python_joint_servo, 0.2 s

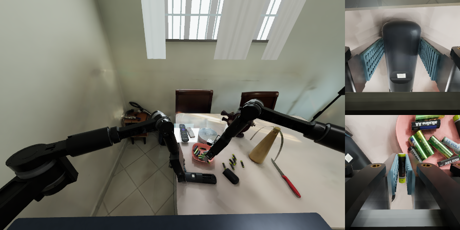R joints 1 39 -97 97 75 -3, 479 -200 69, 11 26 -96, 74 -67 -10, 9. L joints 4 94 -61 85 -75 30, 410 -71 18, -2 -26 -97, 100 -7 0, 46. Torso joints 189. Base. Camera 101 0 623, 82 -2 -56, -2 -100 1
right.servo_j([0.016, 0.677, -1.689, 1.690, 1.313, -0.044])
right.gripper.move(0.009)
left.servo_j([0.063, 1.646, -1.061, 1.492, -1.316, 0.525])
left.gripper.move(0.046)
torso.move(0.189)
base.move(0.000, 0.000, 0.000)

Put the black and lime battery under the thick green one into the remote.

right.servo_j([-0.001, 0.598, -1.758, 1.736, 1.280, -0.223])
right.gripper.move(0.007)
left.gripper.move(0.030)
